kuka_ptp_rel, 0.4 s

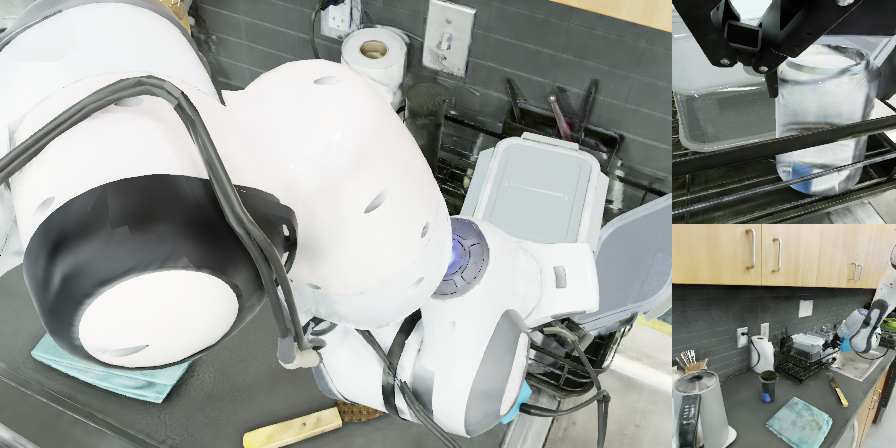R joints -49 40 1 -118 -46 199 26, 548 -415 127, 54 -24 -80, -41 -91 -1, 72. Camera -51 -419 918, 60 27 -76, 41 -91 0

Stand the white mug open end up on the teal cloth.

PTP_REL {A1 -0.60, A2 0.05, A3 0.44, A4 0.09, A5 -0.44, A6 0.21, A7 0.17}
GRIP(31.0)
